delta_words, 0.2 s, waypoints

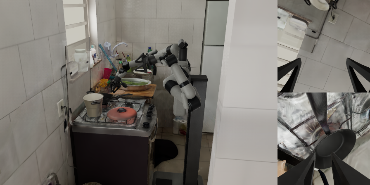R -223 721 2001, -37 89 -26, -49 -43 -76, 31. L -14 380 1549, -91 37 17, -2 38 -93, 89. Camera 832, 0 34 94, 100 0 0

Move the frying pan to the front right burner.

R left 5 down 1 away 16 tipnear 4 cw 1 tipright 1 open 2 L open 1
